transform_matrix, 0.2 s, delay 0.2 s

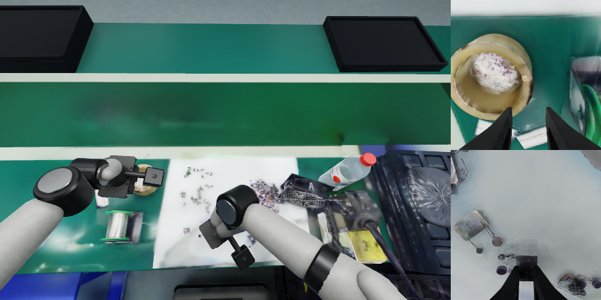R 425 -2 25, -1 -1 -100, -56 83 -1, 11. L 537 247 101, 0 0 -100, -100 7 0, 26. Camera 377 3 666, 43 -3 -90, -2 -100 2
right matrix: -0.829 -0.559 -0.009 0.425 -0.559 0.829 -0.012 -0.002 0.014 -0.005 -1.000 0.025; gripper: 0.011
left matrix: -0.072 -0.997 -0.001 0.537 -0.997 0.072 0.001 0.247 -0.001 0.001 -1.000 0.101; gripper: 0.026

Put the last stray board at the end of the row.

right matrix: -0.833 -0.553 -0.001 0.427 -0.553 0.833 -0.001 0.002 0.001 0.000 -1.000 0.016; gripper: 0.006
left matrix: -0.072 -0.997 0.001 0.537 -0.997 0.072 0.001 0.247 -0.001 -0.001 -1.000 0.101; gripper: 0.025
